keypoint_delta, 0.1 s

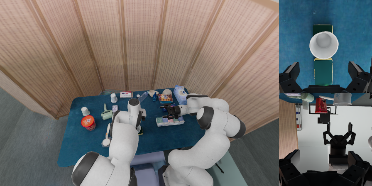R 223 915 529, -99 0 -13, 13 0 -99, 85. L -15 956 434, 1 100 0, 13 0 -99, 85. Camera 1148, 2 78 63, 100 -3 0

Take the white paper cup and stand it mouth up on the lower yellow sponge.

R500500500500500496499500505 L500499501498501506499500497
